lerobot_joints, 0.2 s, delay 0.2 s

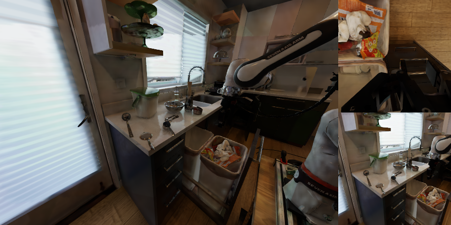R joints -1 -27 -8 -155 6 131 -13, 376 -33 86, 3 14 -99, 0 99 14, 35. Camera 234 582 377, 62 -69 -37, -74 -67 1
{"j1.pos": -1.2, "j2.pos": -26.9, "j3.pos": -8.4, "j4.pos": -155.5, "j5.pos": 6.1, "j6.pos": 130.6, "j7.pos": -13.3, "grip.pos": 40}

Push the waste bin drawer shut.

{"j1.pos": -15.5, "j2.pos": -41.9, "j3.pos": -17.5, "j4.pos": -166.9, "j5.pos": -7.0, "j6.pos": 126.4, "j7.pos": -25.5, "grip.pos": 41}
